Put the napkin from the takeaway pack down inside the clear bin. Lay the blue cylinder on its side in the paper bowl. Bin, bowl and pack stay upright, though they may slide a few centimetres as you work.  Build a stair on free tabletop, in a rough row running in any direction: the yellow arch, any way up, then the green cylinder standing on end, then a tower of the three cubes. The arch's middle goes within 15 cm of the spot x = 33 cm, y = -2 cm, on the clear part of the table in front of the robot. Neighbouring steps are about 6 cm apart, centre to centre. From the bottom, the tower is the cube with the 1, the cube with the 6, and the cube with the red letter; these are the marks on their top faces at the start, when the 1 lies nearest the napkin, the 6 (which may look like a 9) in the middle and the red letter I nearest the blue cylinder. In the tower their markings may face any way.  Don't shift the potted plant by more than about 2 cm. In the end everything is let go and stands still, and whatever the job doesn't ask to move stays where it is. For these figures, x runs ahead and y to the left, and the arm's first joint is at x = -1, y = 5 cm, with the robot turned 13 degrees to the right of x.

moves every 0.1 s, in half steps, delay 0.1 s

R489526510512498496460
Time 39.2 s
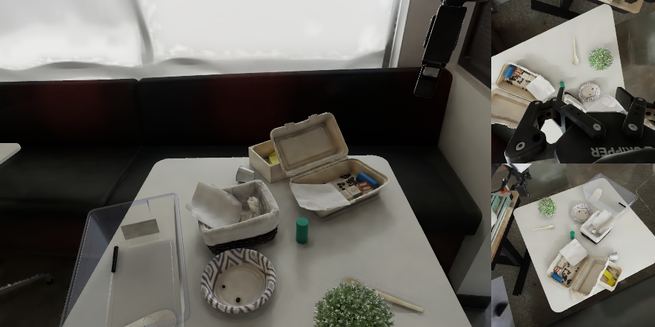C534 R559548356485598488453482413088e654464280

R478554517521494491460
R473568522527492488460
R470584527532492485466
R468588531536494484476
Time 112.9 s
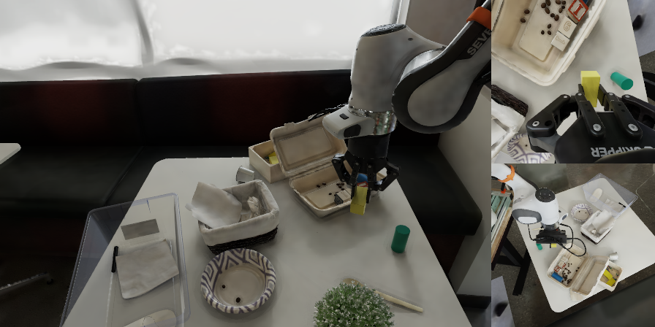C534 R558620382502600498588497453028e622470337

R548486426503460506490
R548488430505462505490
R548490432505462505490
R549494434507460503490
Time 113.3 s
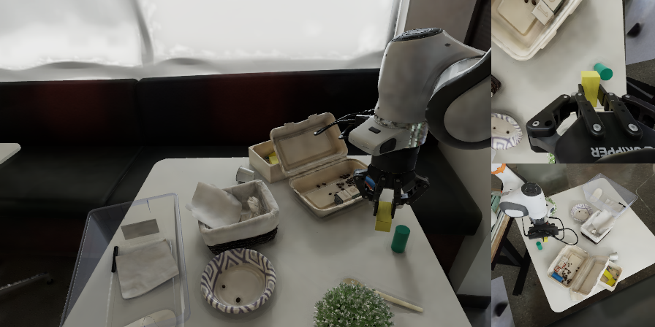C534 R565619369501600497595498470028e621465326

R547496438507460503490
R542522455508466501490e474490461
R534548473510470500490e502514542
R519562479509474505490e523532602
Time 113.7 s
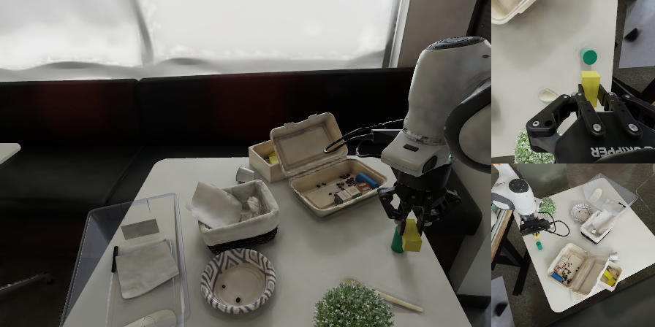C534 R573621359503600497598496483028e617462316

R495558479503480510490e534534618
R482572474496488513490e527548642
R475580471492494513490e512556646
R472580478490498512490e498560636
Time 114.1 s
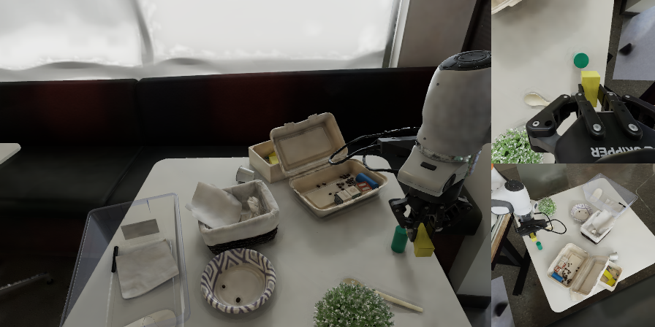C534 R578626357504600504600496493028e618464323

R469570495491500509490
R467558509493500507490
R466546517497500507490
R468538517
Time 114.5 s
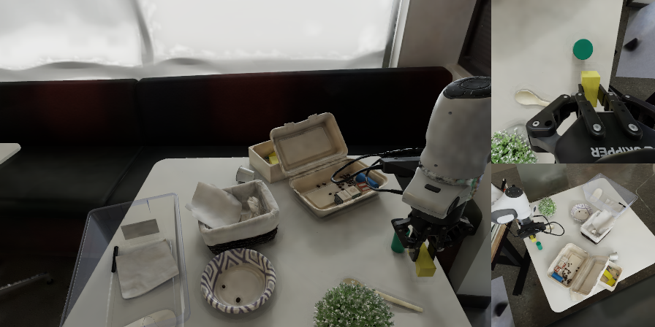C534 R578634355502600501600498493028e618469333

R470534517
R472534514
R474534514
R476530514
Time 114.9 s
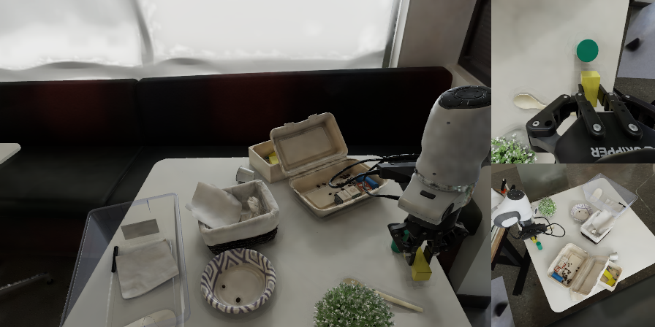C534 R577637355502600501600498493028e616471338

R476524514
R478518513
R478514513
R478514513
